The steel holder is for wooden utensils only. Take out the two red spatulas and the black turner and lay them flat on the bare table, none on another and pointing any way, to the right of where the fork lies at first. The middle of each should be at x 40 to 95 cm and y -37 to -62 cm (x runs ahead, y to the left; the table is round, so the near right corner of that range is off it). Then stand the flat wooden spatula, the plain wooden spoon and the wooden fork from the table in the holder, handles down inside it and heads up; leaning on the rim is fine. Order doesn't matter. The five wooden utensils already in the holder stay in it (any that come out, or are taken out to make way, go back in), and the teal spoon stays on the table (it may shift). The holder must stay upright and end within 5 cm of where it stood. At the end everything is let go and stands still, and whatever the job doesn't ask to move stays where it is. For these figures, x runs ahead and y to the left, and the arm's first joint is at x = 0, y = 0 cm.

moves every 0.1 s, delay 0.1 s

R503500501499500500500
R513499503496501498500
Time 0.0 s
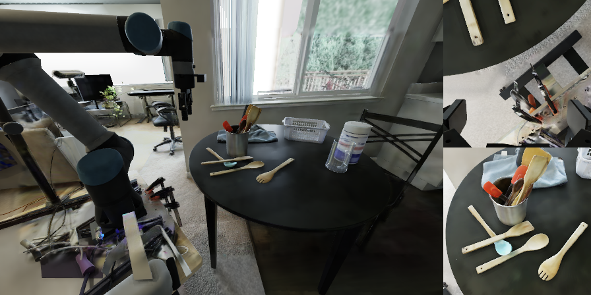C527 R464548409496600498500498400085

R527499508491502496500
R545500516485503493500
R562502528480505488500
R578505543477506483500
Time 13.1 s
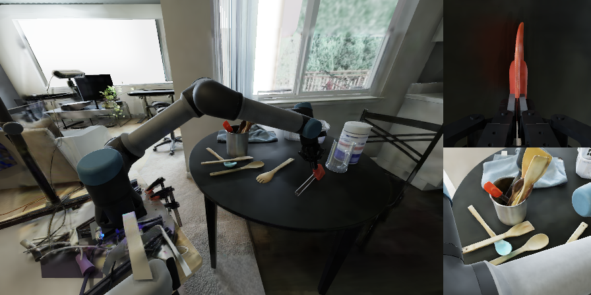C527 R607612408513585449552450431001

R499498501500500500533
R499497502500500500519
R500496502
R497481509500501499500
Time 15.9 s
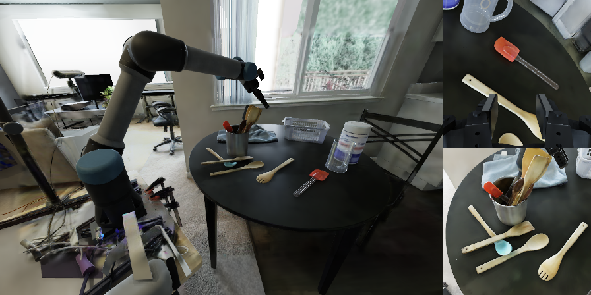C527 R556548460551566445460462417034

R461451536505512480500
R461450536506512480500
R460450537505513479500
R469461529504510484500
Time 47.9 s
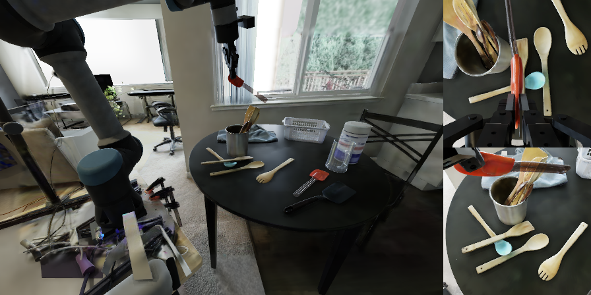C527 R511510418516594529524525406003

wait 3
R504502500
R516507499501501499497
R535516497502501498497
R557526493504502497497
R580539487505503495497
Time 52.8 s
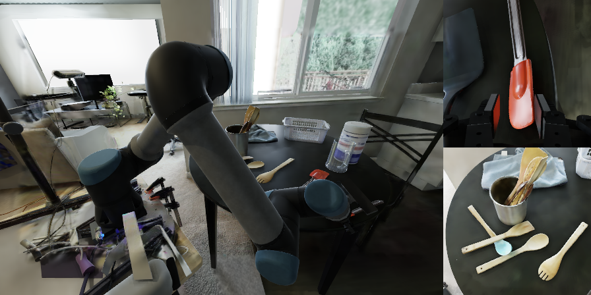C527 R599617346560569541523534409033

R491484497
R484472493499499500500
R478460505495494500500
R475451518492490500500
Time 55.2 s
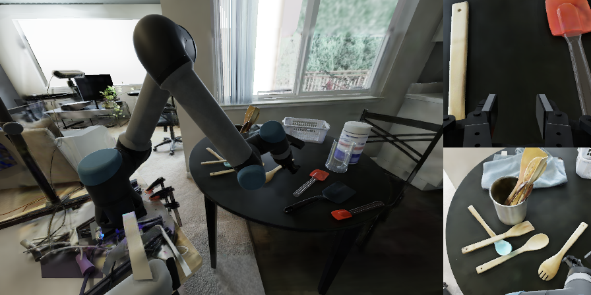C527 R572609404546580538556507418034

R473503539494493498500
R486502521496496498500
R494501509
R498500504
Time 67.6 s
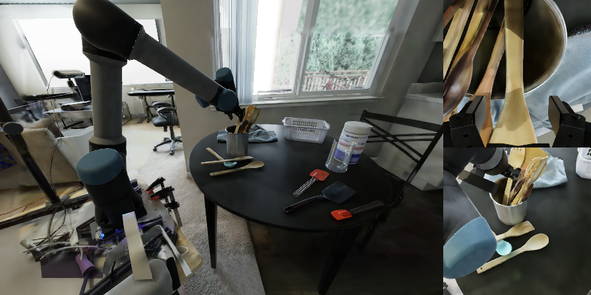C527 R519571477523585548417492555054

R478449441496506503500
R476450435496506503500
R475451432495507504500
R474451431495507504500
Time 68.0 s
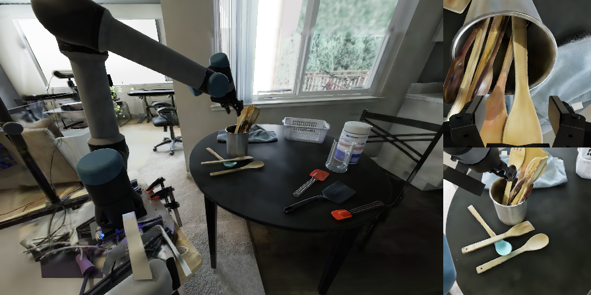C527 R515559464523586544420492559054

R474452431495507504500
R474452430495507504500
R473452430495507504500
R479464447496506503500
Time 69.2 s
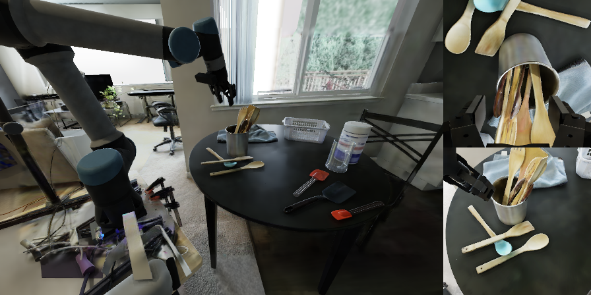C527 R504539436522591536426491567054

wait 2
R504510502500501501500
R514534505498504503500
R526569509495508506500
R534609513492513509500
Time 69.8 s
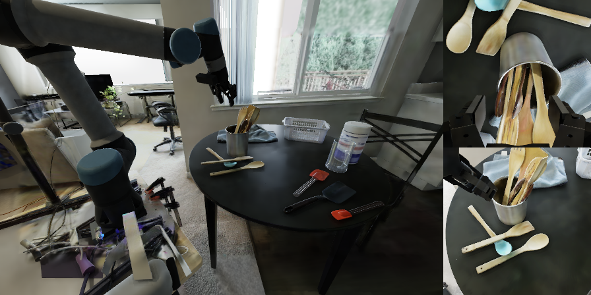C527 R506541436522591535427492568054

R528597511492512508500
R526621512490514509500
R518637511489516510500
R512613508491513508500
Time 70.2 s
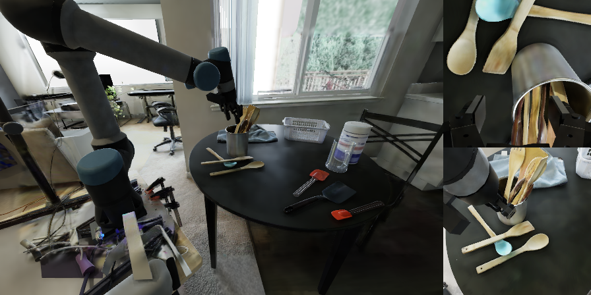C527 R514565439519594527435492576054

R504621506490514508500
R497613503491513507500
R494597502492511505500
R493570500494508504500
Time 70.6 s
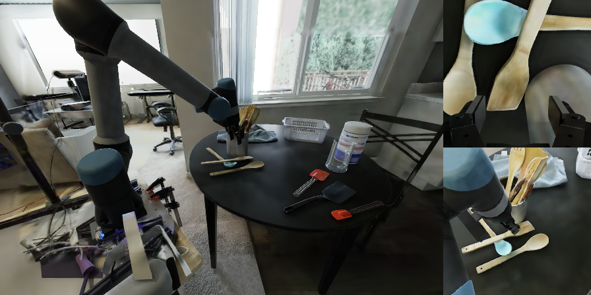C527 R516593441516597517445494583054

R494545500496504502500
R495525499498502502500
R496514499
R496509499
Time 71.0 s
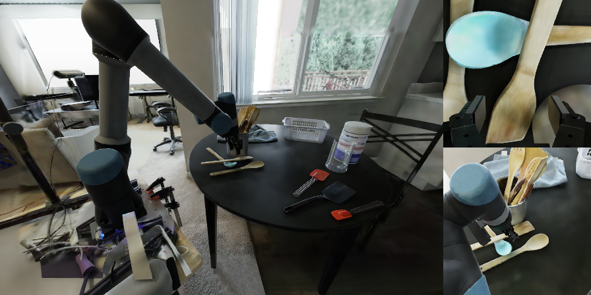C527 R515606441515598513449496586054

R497506500
R497504500
R498503500
hold
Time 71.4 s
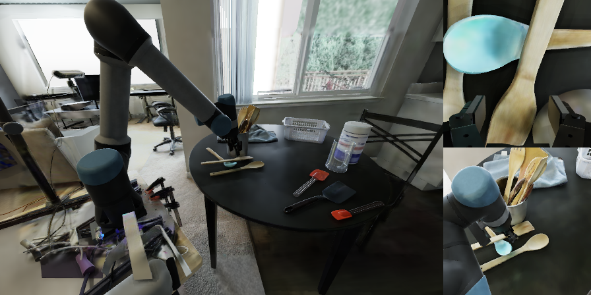C527 R515607441514598512449496586054

hold
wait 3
R503512502
R505538506500498499500
R505551507
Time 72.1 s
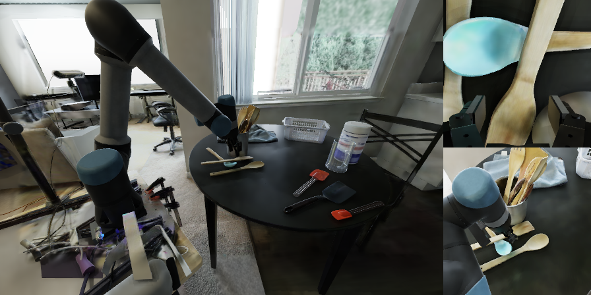C527 R515609441513598513449496586054

R504545506
R502533504
R501519502
R500510501
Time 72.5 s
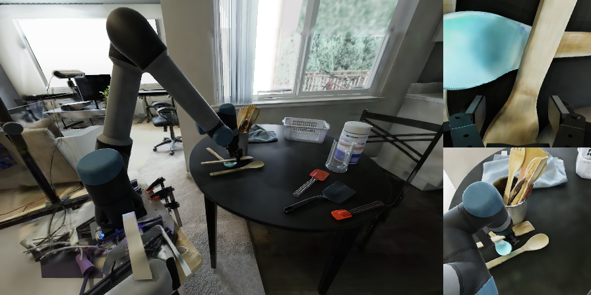C527 R516619442514598513448496585054

R500505500
R500502500
hold
hold
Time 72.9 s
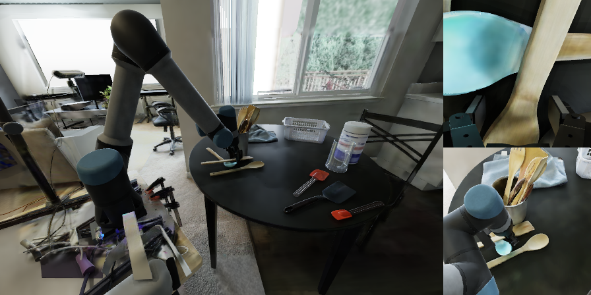C527 R516621443514598513448496585054

hold
R498500499501504500490
R496500500502509500490
R495499500502513500480
R494498500503516500481
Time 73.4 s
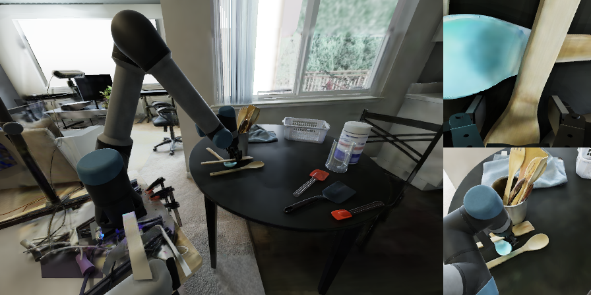C527 R515621443514598513450496587050

R493497501503517499460
R493496501504518499460
R495496501503513499465
R497496501502509499466
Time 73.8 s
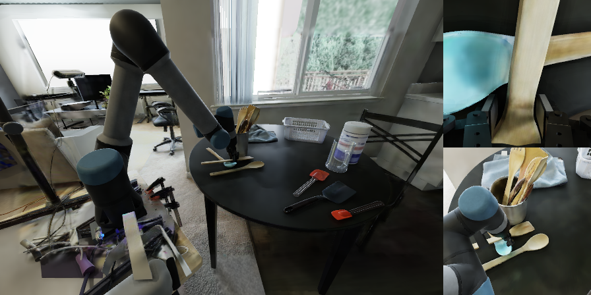C527 R514621443516598513462494592032

R498497500501505499470
R499496500501503500470
R500496500501502500470
R500496500
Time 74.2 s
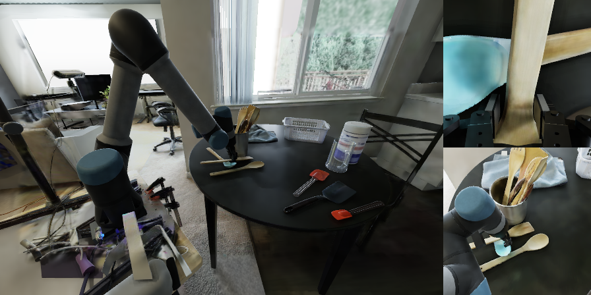C527 R513621443517598513468493594030

R498482495500500499490
R495469488
R484456475501499496490
R475448462502499493490
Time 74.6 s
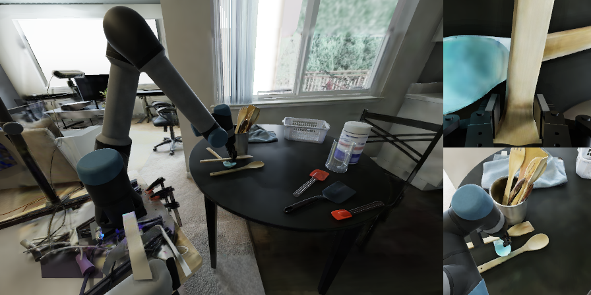C527 R512617442518597513468493595030

R466444453502498490490
R461443448503498488490
R464442455503498485490
R469441464504498483490
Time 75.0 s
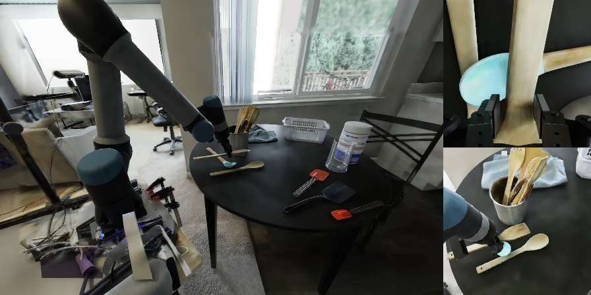C527 R505604432525596515467494594030

R481440483505498480490
R491439499505498478490
R505438521506498476490
R516436538507498474490
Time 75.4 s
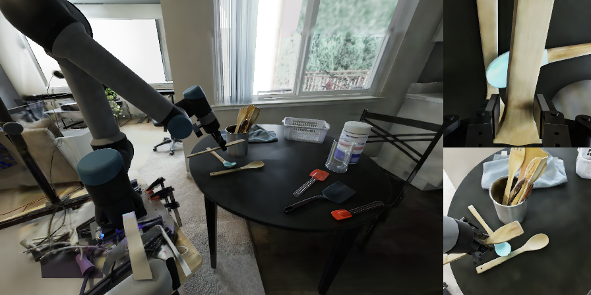C527 R500589426539590519465496593030

R524435552507498472490
R529433561508498471490
R524449549506498477490
R525449551506498477490
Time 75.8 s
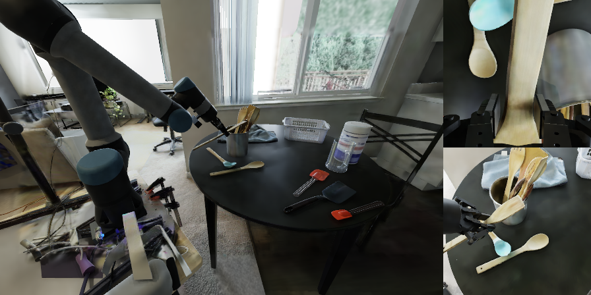C527 R504574437558578524462499593030

R526448554506498477490
R529443559507498475490
R532438564507498473490
R525452551506499478490
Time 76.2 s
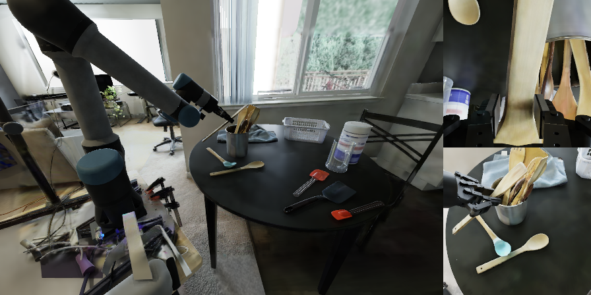C527 R511561449571564529461502592029

R525450552506499478490
R526449554506499477490
R529443560507499475490
R531439564507499472490
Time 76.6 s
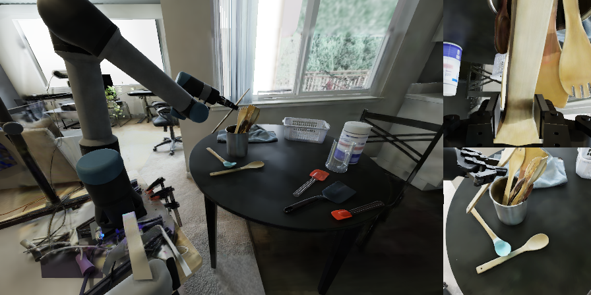C527 R517549462582547533461505592029

R524452551506499478490
R524451552506499478490
R525450554506499477490
R520461543505499482490
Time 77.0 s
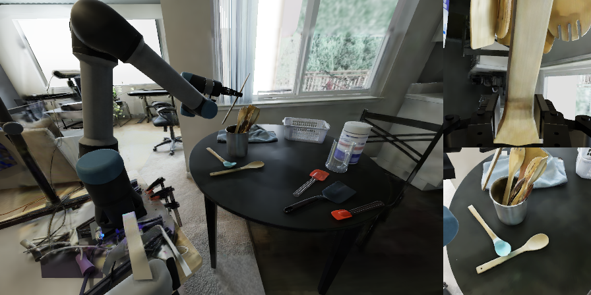C527 R524535476589528536461507592029

R515472531503499487490
R509485518502500492490
R505493510500500496490
R503498505
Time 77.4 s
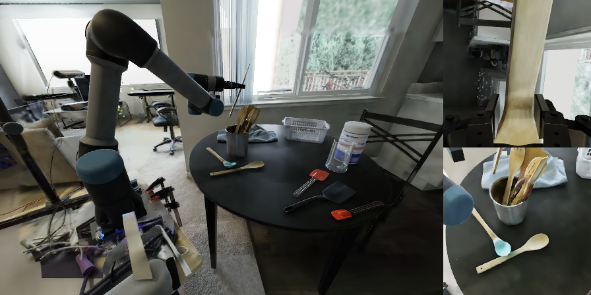C527 R528527484592515537462509592029

R502500503
R501501502
hold
hold
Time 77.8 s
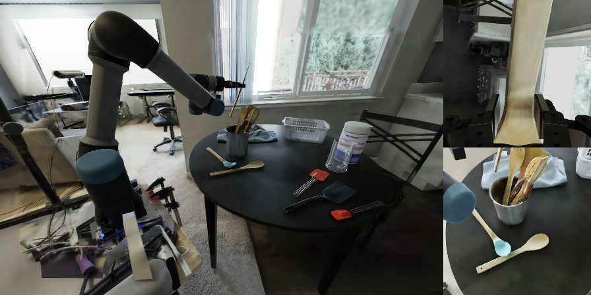C527 R528527485592514537462510592029

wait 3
R501512500
R502541502497499500490
R502580502493499499490
R498617499490498498490
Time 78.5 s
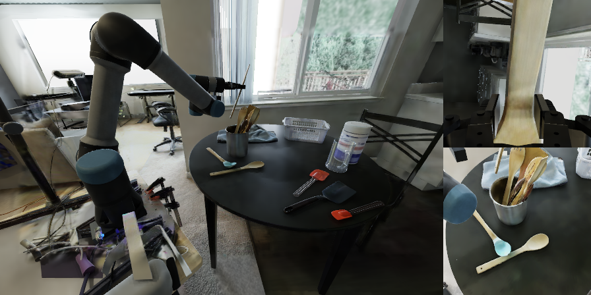C527 R529530485592514537462511592029

R498602498491499498490
R492613493490499498490
R487609489490499498490
R486595488491499498490
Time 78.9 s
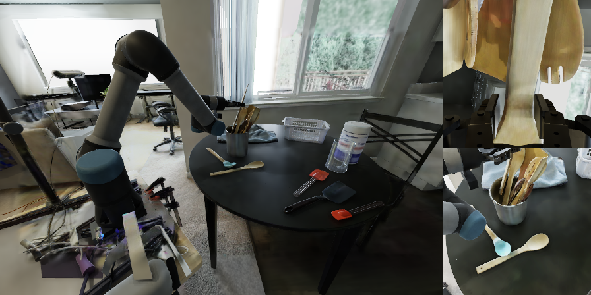C527 R528555485592515537461518590029

R488570489493499499490
R492544492495499499490
R495524495
R497512497
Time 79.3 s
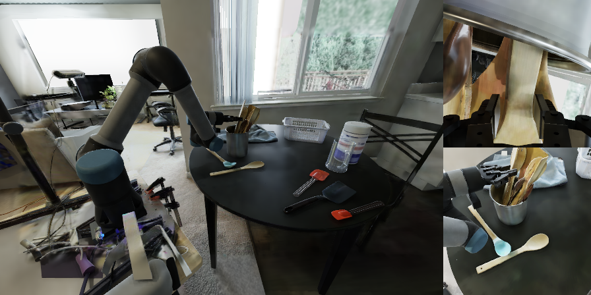C527 R526574483592516536461525589029

R499506498
R499504499
R500502499
hold
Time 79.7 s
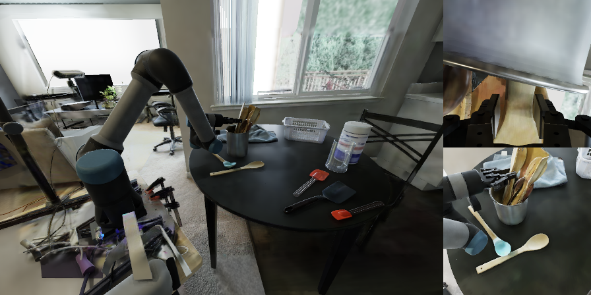C527 R525576482592517536460526588029

hold
hold
hold
R500499500500500500525
R499499500500500500525
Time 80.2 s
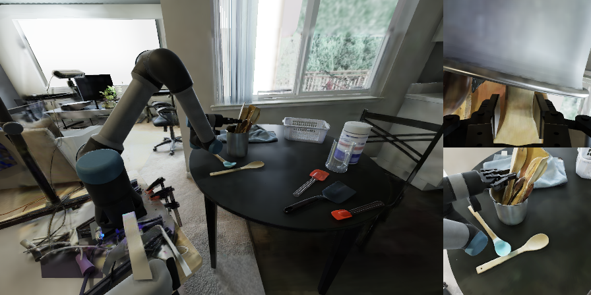C527 R525576482592517537460526588029

R499498500500500500525
R499498500501500500525
R498498500501500500519
R498497500
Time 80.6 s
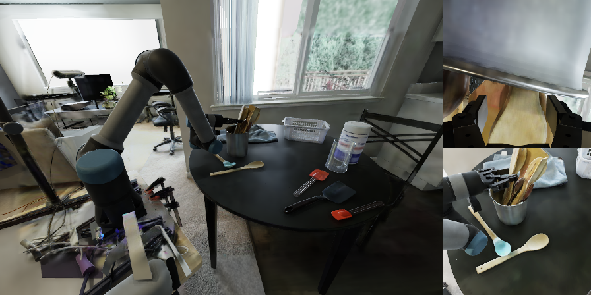C527 R525576482592517536460526588053

R487488494
R476479489
R475469475499501505500
R477462463497502510500
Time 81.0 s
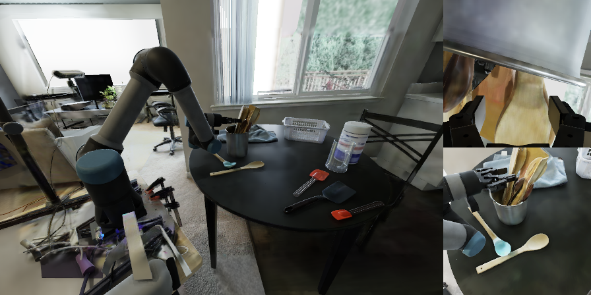C527 R523574481592517537460525588054

R485458449496503516494
R492456440495504520494
R497455433494505523490
R499455429494505525490
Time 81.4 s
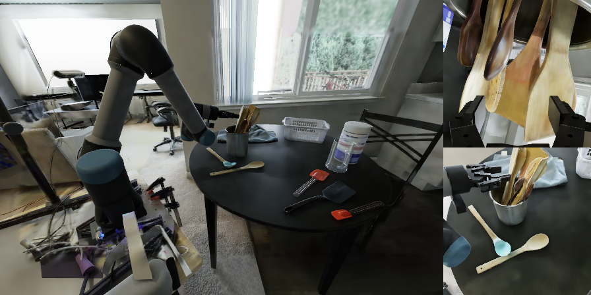C527 R519564470590528534459523588052

R500455427494505525492
R500455427494505526493
R500455426494505526493
R500455427494505526493
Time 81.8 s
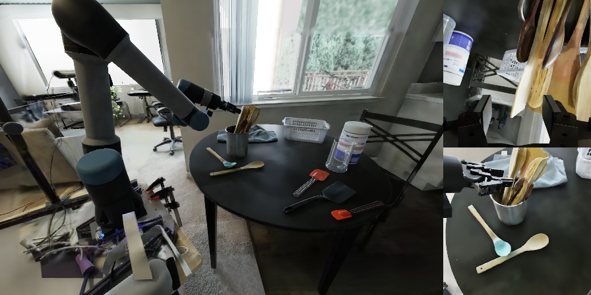C527 R519553453583548528458519589043

R499466444495504520500
R498476462497503513500
R498485478498501507500
R499491489499501503500
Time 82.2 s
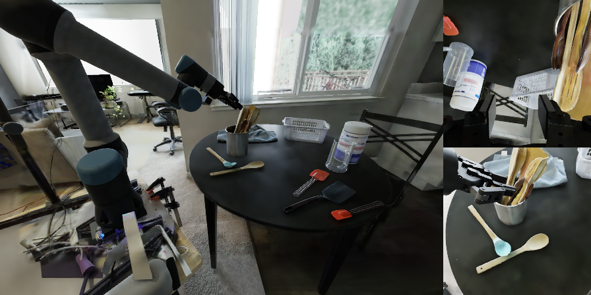C527 R519545439574563523459516590037

R500495495
R501496498
R501498500
R501498501
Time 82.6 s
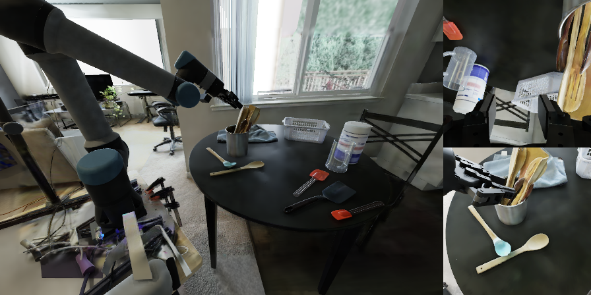C527 R518544437573565522459515590037

hold
hold
hold
R502506501500500502500
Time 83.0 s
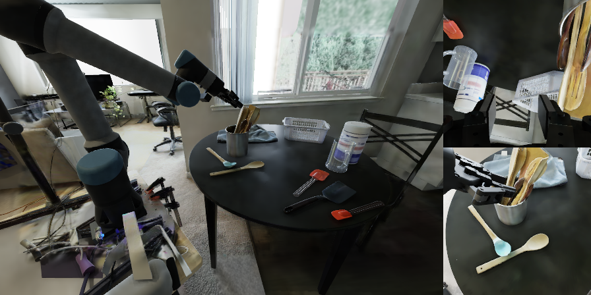C527 R519543437573565522459515590037

R508521501498500507500
R516542500496502515500
R523566498493503524500
R528589494491505533500
R528608490489507541500
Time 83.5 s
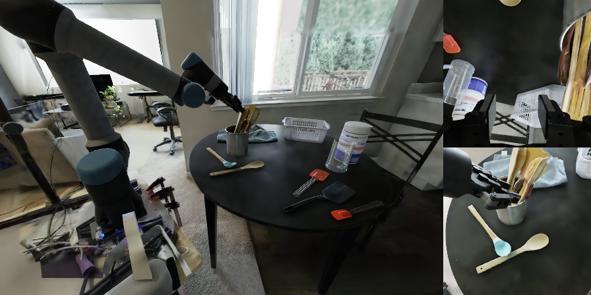C527 R522551437566573519458514590037

R523621484488509547500
R515626479488510550500
R506624475488511551500
R497616473489511549500
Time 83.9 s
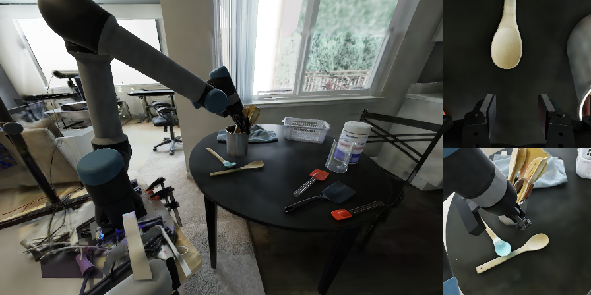C527 R528579434536593508460507591037

R491601474490510545500
R487583477491509538500
R488560482494507529500
R490539488496505519500
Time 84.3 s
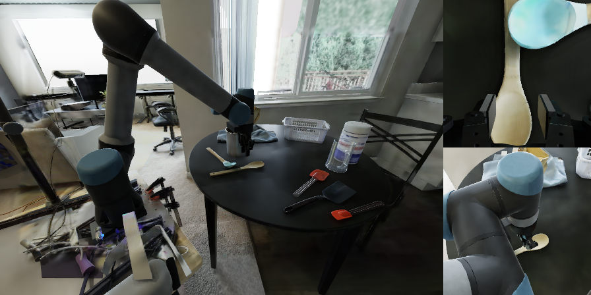C527 R527604428500600498466501594037

R494523493498503511500
R496512496499502506500
R498507498499501503500
R498504498
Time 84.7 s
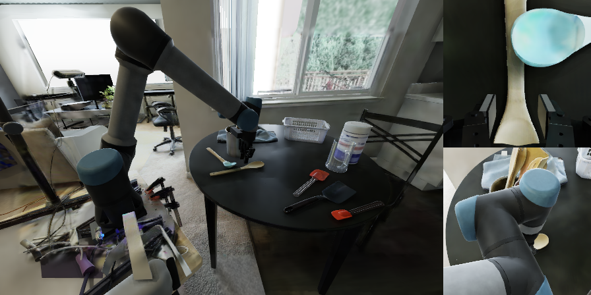C527 R526611426488599496469500595037

R499502499
R499502499
hold
hold
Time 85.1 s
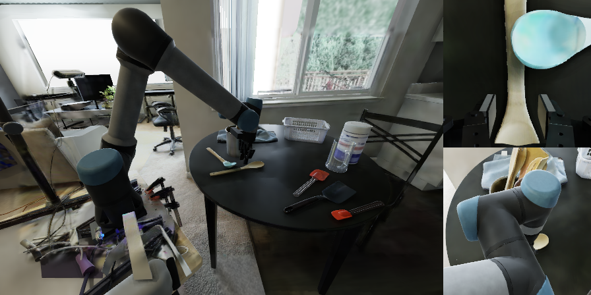C527 R525611426486599496470500595037

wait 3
R499510500
R498528499
R496538499500499500500
R496534499
R496525499
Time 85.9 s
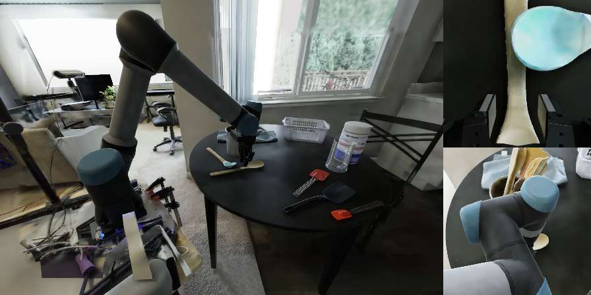C527 R525616426487599496470500595037

R497514499
R498508499
R498504500
R499502500
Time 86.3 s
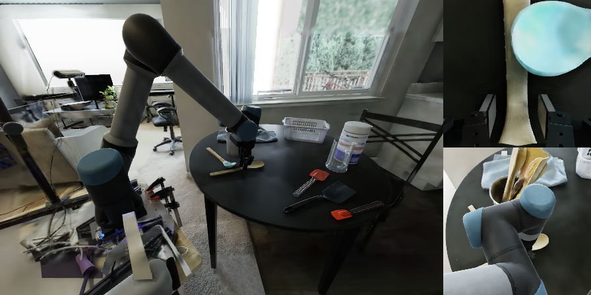C527 R525621425487599495469500595037

hold
hold
hold
R499501500500500500463
